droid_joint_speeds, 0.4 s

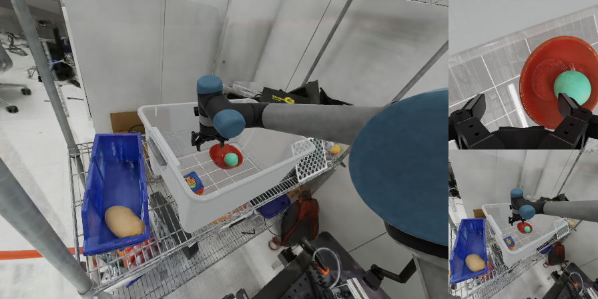R joints -184 -37 65 -122 -106 12, 807 4 106, 5 -28 -96, -30 -92 25, 85. Camera 370 371 571, 55 -56 -62, -53 -81 26

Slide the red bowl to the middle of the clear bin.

[0.00, -0.01, 0.01, 0.00, -0.01, 0.01, 0.00]
